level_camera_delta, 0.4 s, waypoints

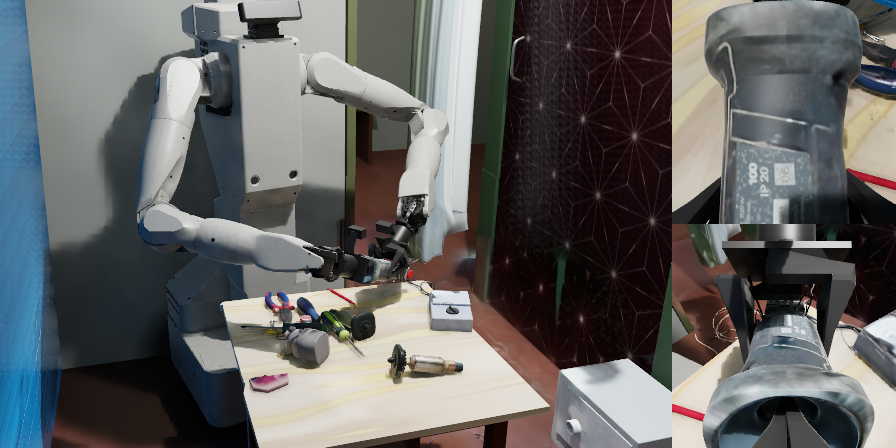R 80 746 1698, 54 40 74, 80 0 -59, 0. L 118 777 1748, -50 57 -65, -80 -1 60, 64. Camera 881, 0 34 94, 100 0 0

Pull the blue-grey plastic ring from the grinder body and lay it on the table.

R500502500500500501549 L500501501500500500459
